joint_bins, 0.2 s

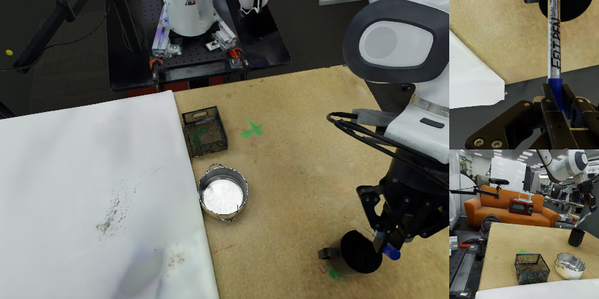R joints 31 37 -18 -88 -23 150 58, 794 183 263, 54 -22 -81, 38 93 0, 16. Camera 820 -67 701, -46 10 -88, 21 98 0

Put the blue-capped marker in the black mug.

134 138 120 141 123 126 141 1
